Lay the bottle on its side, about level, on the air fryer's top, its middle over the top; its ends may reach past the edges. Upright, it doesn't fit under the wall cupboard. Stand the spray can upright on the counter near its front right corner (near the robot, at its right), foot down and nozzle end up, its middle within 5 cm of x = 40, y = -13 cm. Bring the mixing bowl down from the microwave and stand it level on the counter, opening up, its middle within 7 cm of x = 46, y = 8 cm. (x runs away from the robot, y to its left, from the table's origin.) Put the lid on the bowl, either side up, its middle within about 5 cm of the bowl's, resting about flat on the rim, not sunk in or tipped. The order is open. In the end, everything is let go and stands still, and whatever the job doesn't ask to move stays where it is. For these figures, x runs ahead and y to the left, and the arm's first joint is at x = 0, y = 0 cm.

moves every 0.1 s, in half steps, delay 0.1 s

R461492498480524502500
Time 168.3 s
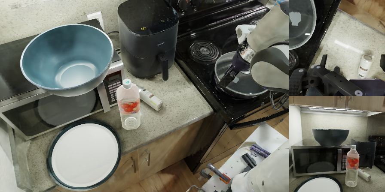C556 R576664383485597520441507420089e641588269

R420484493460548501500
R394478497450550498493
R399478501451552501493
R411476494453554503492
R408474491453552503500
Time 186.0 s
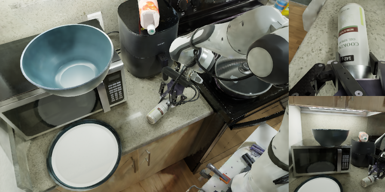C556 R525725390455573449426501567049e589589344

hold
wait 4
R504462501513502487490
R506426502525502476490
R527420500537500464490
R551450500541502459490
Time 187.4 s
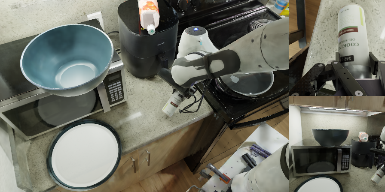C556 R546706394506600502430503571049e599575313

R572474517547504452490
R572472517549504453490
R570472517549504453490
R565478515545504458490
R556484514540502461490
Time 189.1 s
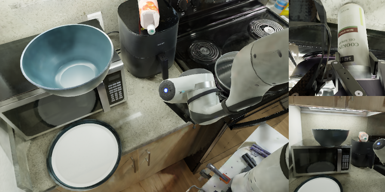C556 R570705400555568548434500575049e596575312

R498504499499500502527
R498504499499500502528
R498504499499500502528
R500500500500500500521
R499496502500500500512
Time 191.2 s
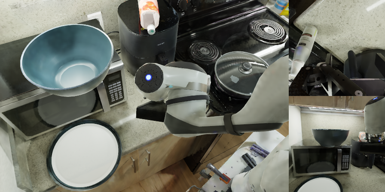C556 R517672371515588546401510511076e609574292

R402436453473452504500
R401436455474452502500
R405438456477452501500
R409440457480450498500
R419438459485444495500
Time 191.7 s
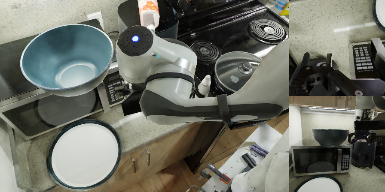C556 R490653358494596527410506457076e606574297

R426438461490440492500
R437438467495438490492
R441438468500434487492
R449440471505430485488
R455440471507428484494
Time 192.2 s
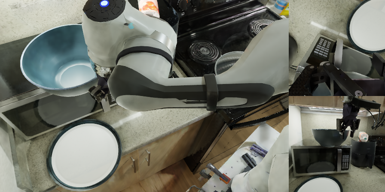C556 R474636348490597521455515412064e597574302

R458440474511426485490
R456438475511426485495
R456442479512428483489
R455446483510428482494
R456472517509432486494
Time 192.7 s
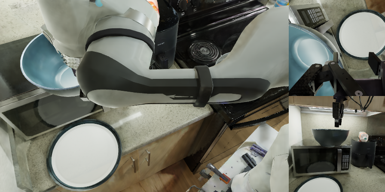C556 R464622341488596523520525405050e590576304

R458494551508438488500
R475508544506466494500
R489502513503494499500
R502496492
hold
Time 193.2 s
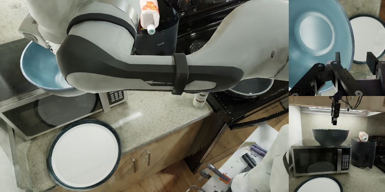C556 R459621347487596524546527416050e583578307

R498504506
R497504503
hold
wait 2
R499524502500500500495
R497548503500500500495
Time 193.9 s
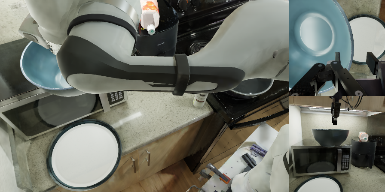C556 R459622347487596524546527415048e583578307

R496562507500500500486
R496554511500500500490
R499538510500500500482
R498532508500500500490
R497516503500500500468
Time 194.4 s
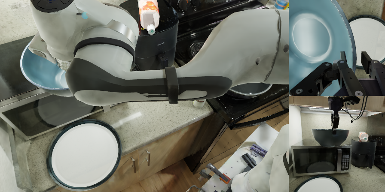C556 R458635349488596524546527415024e583578308

R499504502500500500476
R500498500500500500477
R502498501500500500487
R502500501500500500495
R502502501500500500495
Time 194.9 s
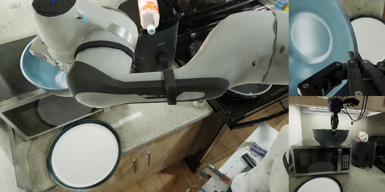C556 R457636350487596524546527416006e585578307

R503502499500500500495
R508476496
R513452492502502501495
R544450462501512503495
R571470437501520503495
R591494422502524501495
R589496428502526501495
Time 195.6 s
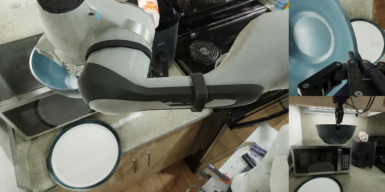C556 R471628339490596526534528410006e595575301

R583510445502526501495
R577522458501526503495
R568546478501528503495
R562560491499530502495
R553580511499532502495
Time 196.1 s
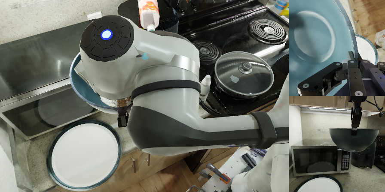C556 R492638329499596528509528404006e611574293

R549590524501532503495
R544596531501530503495
R543598531502528501495
R537600529504524501495
R532604525503518503495
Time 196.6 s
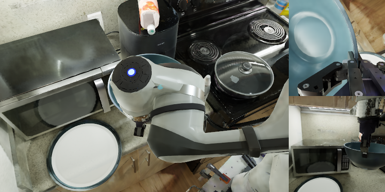C556 R506667337507596527480528406006e614574292

R522608516501510503495
R517610514502506501495
R510608509
R508608507
R504588506
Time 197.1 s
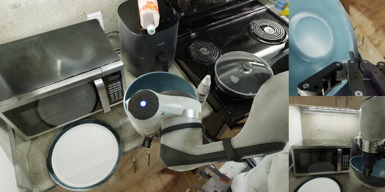C556 R511694339508596527476528407006e608574294

R498572506
R492542504
R495528503
R495508503
R497506501
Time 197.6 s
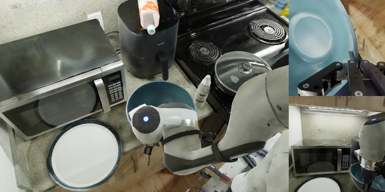C556 R511705339508596528476529407006e601574298

R497506501
R497504501
R497504503
R497504503
R497506501
R497506501
R497504501
R499504502
R499504502
R499504502
R499504502500498500530
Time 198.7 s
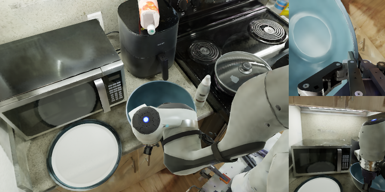C556 R511705339508596528476529407007e600574298

R499504502500498500530
R500502500499500502528
R498494499499500502520
R501494498500500500511
hold
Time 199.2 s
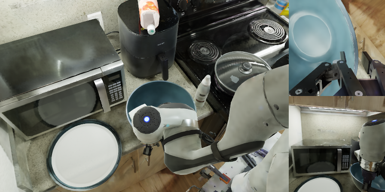C556 R511706340507596528476529407037e601574298

hold
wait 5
R495466490
R490430480
R463424473506482500500
R439448476512468502500
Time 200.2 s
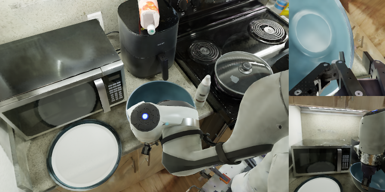C556 R507694336505595530481530407037e603574296

R409488476515456505500
R396498477519446506500
R413522457521444507500
R435538443521446507500
R454558428518446508505
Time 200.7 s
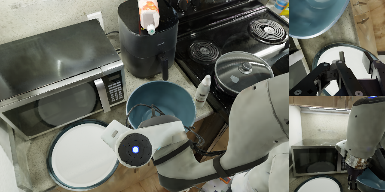C556 R485695325482589543524546414037e596575298

R462566424518444508505
R465574419520444509506
R463572419520446509500
R461566445515460507500
R462562475509474505500
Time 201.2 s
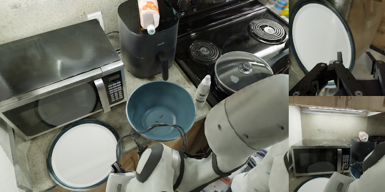C556 R477713304456580542557561444044e583578302

R473532498503488503500
R490510497
R499494497
R503498497
R503504499
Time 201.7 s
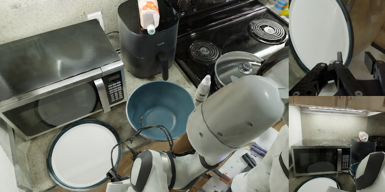C556 R474717304453578541559562448044e574581306

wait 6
R491520510
R482538522
R476548528500500500493
R475540524500500500493
R480524515500500500489
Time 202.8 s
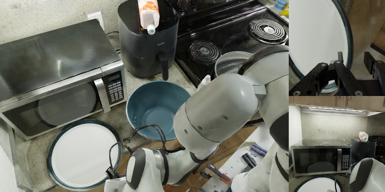C556 R470726309454579541559561447036e568586310

R486520510500500500494
R494510506502500501465
R497502501502500501470
R501496498502500501473
R500496500500500500482
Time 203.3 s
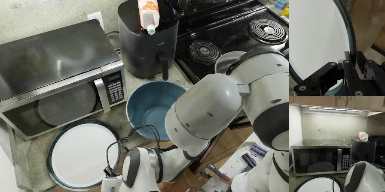C556 R468728310454579541559562448012e565588312

R502498501500500500489
R502498501500500500489
R519498481500500500489
R535496463
R545494452
R541490459
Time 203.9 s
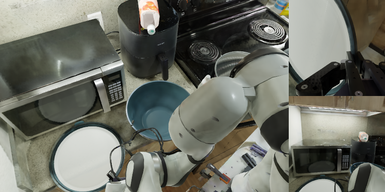C556 R475728303454579540559561447012e569585308

R528460471501496503490
R525432476501492503490
R521402482501488503490
R521394486502486501490
R520396490502490501490
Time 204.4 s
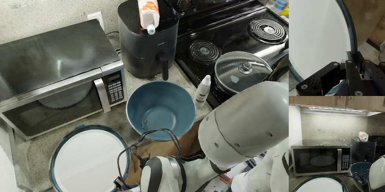C556 R481710296449578537562563453012e586578299

R524402491502494501490
R530418493503500499490
R535428497500506500490
R541446503501514498490
R546456507501520498490
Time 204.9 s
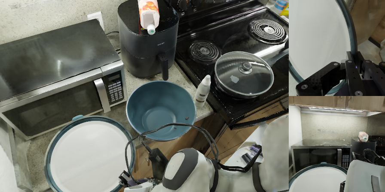C556 R488689296450577539560563452012e613575289

R554470509501528498490
R557480512500534500490
R558488521502538501490
R553490524502538501490
R547492536503538499490
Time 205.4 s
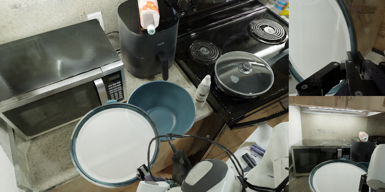C556 R503685300465577553542563435012e627577287

R545496544501538498490
R539498555500538500490
R532498563502536501490
R528502576502536501490
R524506581500536500490
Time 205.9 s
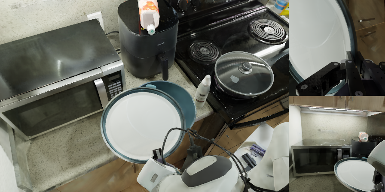C556 R514685316486577562516563424012e627577285

R519510584501536498490
R517508583501536498490
R510516566502526501490
R505524550502516501490
R499534523502506501490
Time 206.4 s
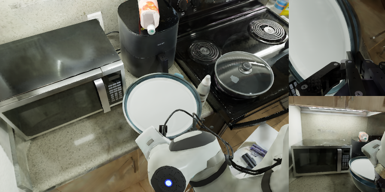C556 R519690336504578563495563422012e618575286

R494536513
R492528504
R497522503
R497508503
R497502503
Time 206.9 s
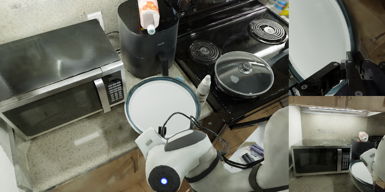C556 R518696336504578563494563422012e612575288

R497498503
R497498503
R497498503
R497498503
hold
hold
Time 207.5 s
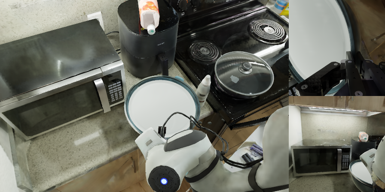C556 R518696337504578563495563423012e612575288

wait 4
R500498500500500500519
R501498498500500500519
R501498498500500500522
R501500498500500500514
R502488488500500500505
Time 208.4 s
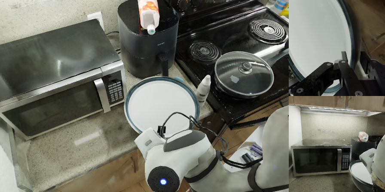C556 R518696337504577563495563423034e613575288

R501474477
R500456466499502497500
R500448466
R499432470499508489518
R502420473499512485518
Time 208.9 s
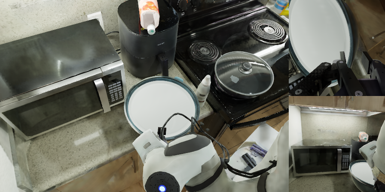C556 R518682330510577563494564423041e616575286

R499406472496516480533
R499404472497516478525
R498404474497516476535
R496402473497516478526
R499444485497510489518
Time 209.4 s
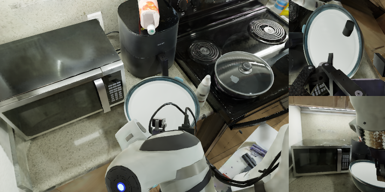C556 R518659324531574560495564423080e614575287

R498486493499504496509
R502512501
hold
hold
hold
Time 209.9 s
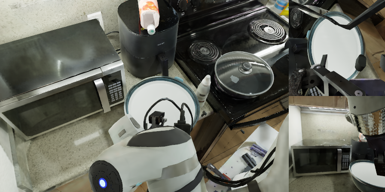C556 R518657323533574559495564423089e611574288

hold
hold
hold
hold
hold
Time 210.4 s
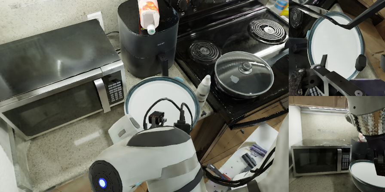C556 R518657323533574559495564423089e610574288

hold
hold
hold
hold
hold
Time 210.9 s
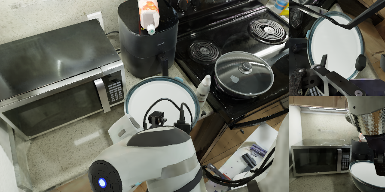C556 R518657323533574559495564423089e610574288

hold
hold
hold
hold
hold
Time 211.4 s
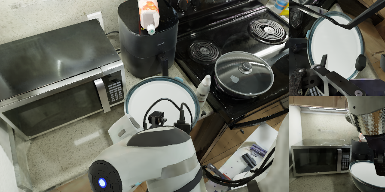C556 R518657323533574559495564423089e610574288

done
